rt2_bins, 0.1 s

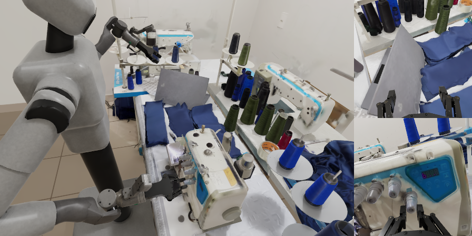R 312 -290 158, 100 0 1, 0 -97 -22, 18. L 361 425 310, 74 -33 -59, -39 -92 4, 72. Camera 194 -655 786, 19 74 -65, 97 -25 0

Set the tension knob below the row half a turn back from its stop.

0 128 128 128 138 128 129 210 128 128 128 128 128 128 0
